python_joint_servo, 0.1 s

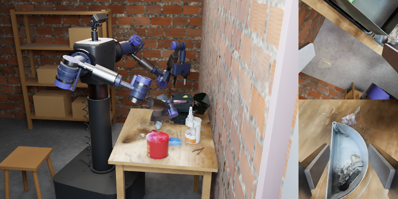R joints -23 92 -10 -45 127 52 -85, 348 138 32, -40 54 -74, 80 60 0, 49. L joints 45 62 -80 -110 -56 145 -10, 415 482 236, -5 0 -100, -66 -75 3, 90. Camera 934 -1680 909, -32 88 -34, 94 34 0
right.servo_j([-0.396, 1.609, -0.170, -0.791, 2.217, 0.915, -1.483])
right.gripper.move(0.049)
left.servo_j([0.791, 1.084, -1.400, -1.914, -0.977, 2.530, -0.172])
left.gripper.move(0.090)

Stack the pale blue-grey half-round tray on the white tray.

right.servo_j([-0.371, 1.594, -0.169, -0.825, 2.219, 0.914, -1.458])
right.gripper.move(0.043)
